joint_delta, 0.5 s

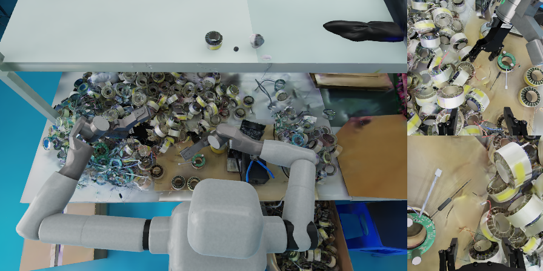R joints 71 23 -89 -92 -5 24 48, 438 91 81, 26 46 -85, 70 51 50, 69. L joints -72 85 66 -109 -46 35 -63, 397 252 243, 23 -61 -76, -94 -35 -1, 70. Camera -26 52 1165, 42 -2 -91, 0 -100 2

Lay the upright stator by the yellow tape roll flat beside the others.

R557475452560394410553501 L500500500500500500500501
